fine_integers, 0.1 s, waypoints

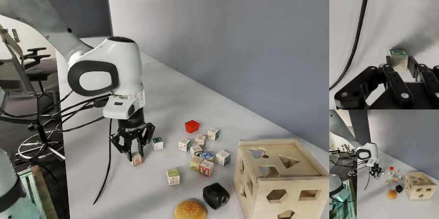R 352 -65 32, 0 0 -100, 100 -9 0, 33. Camera 110 -574 458, 52 73 -45, 81 -59 -4
35152,-6498,3161,23203,21105,-2,3302

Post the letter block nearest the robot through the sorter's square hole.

35062,-6502,3144,23253,21149,-37,26
